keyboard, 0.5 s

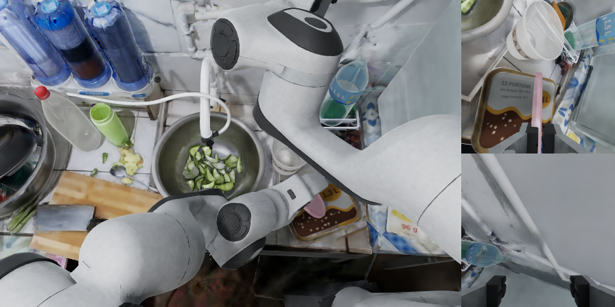R 177 502 489, 66 44 61, 27 -90 35, 60. L 171 818 213, 59 73 34, 64 -68 36, 4. Camera 1009, 0 93 38, 100 0 0

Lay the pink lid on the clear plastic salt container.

R> x1 L> a10 r22 w90 i2 q19 l3 x4
